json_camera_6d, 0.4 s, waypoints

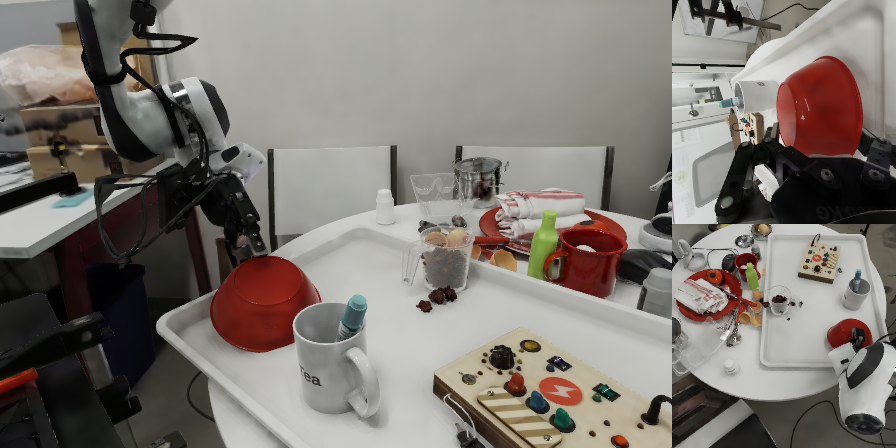R -116 72 685, 45 78 -43, -26 58 77, 83. Camera 396, -6 -92 -39
{"arm": {"position": [-0.116, 0.072, 0.685], "rotation": [-0.853, 0.238, -0.465, -0.260, 0.578, 0.773], "gripper": 0.083}}

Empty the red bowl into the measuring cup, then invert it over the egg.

{"arm": {"position": [-0.117, 0.071, 0.682], "rotation": [-0.852, 0.239, -0.467, -0.267, 0.568, 0.778], "gripper": 0.083}}
